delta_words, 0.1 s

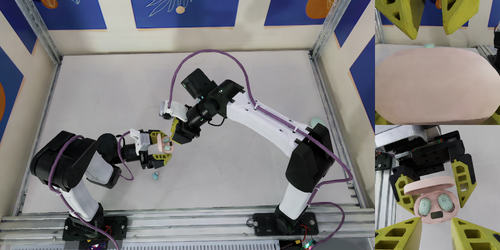R -53 757 410, -65 75 -13, 2 19 98, 26. L -77 820 399, 99 0 17, 17 -1 -99, 58. Camera 959, -1 86 51, 100 2 0

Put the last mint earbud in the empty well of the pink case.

R left 2 up 13 near 6 tipaway 9 ccw 9 tipleft 6 close 1 L tipaway 0 close 11
